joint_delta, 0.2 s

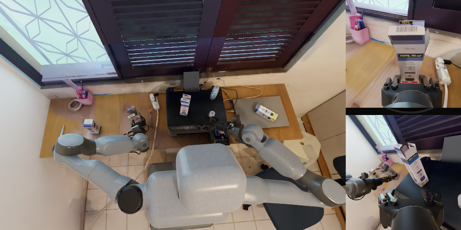R joints 30 -11 -66 137 109 -32 -4, 372 -116 290, 47 73 -50, 59 -68 -43, 77. L joints 143 37 -72 -123 -114 -34 -65, 498 260 104, 78 20 -59, 33 -94 12, 51. Camera 4 51 1284, 39 -3 -92, -8 -100 0

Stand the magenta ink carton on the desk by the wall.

R501668501500581545645499 L518491497507561515538496
